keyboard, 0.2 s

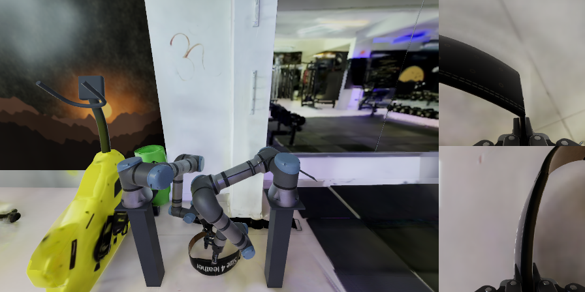R -68 1086 767, -27 96 -9, 4 11 99, 13. L -91 1143 1056, 40 91 -12, 47 -9 88, 7. Camera 1212, -1 34 94, 100 2 0

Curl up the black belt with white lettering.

R> d5 w2 q3 x12 L> a7 s8 e3 x7
